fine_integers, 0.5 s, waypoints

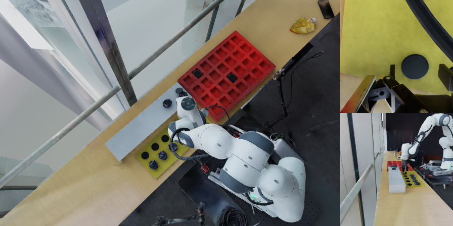R 551 52 25, 0 0 -100, -27 96 0, 67. Camera 341 362 1466, 20 -19 -96, -67 -74 1
55140,5220,2521,-4295,31080,-51,6677

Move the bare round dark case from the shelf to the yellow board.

54978,5175,9978,4232,31141,-77,6607
